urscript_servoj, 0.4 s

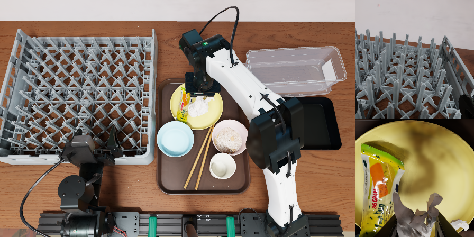R joints 30 132 117 -74 0 28, 398 -36 80, 1 1 -100, 2 -100 -1, 30. L joints 2 2 0 -6 1 -6, 245 259 165, 99 3 -12, 5 -99 11, 92. Camera 63 33 793, 33 0 -94, 1 -100 0
servoj([0.5211, 2.2953, 2.0341, -1.2898, 0.0000, 0.4836]) # right
rq_move(173) # right
servoj([0.0341, 0.0305, 0.0077, -0.1066, 0.0212, -0.1108]) # left
rq_move(0) # left

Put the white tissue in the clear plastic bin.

servoj([0.4107, 2.1121, 2.1057, -1.3793, -0.0050, 0.7539]) # right
rq_move(239) # right
